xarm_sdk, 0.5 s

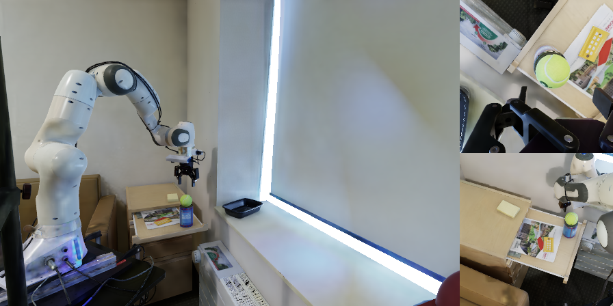R 596 -52 190, 0 0 -100, -1 100 0, 89. Camera -379 -815 532, 88 45 -13, 46 -89 2
arm.set_servo_cartesian([596.1, -52.1, 190.4, -179.9, 0.1, -179.5])
arm.set_gripper_position(843)

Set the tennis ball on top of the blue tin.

arm.set_servo_cartesian([594.5, -51.8, 196.6, -179.9, -0.1, -179.4])
arm.set_gripper_position(850)
